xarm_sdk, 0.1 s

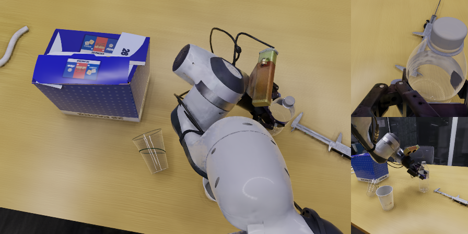R 598 8 109, 0 -82 -57, -100 0 0, 63. Camera 219 216 989, 33 7 -94, 21 -98 0
arm.set_servo_cartesian([597.9, 8.2, 109.4, 179.7, -55.5, -89.6])
arm.set_gripper_position(605)

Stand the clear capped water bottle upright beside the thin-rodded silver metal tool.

arm.set_servo_cartesian([596.5, 8.0, 108.6, 179.3, -55.0, -89.1])
arm.set_gripper_position(275)
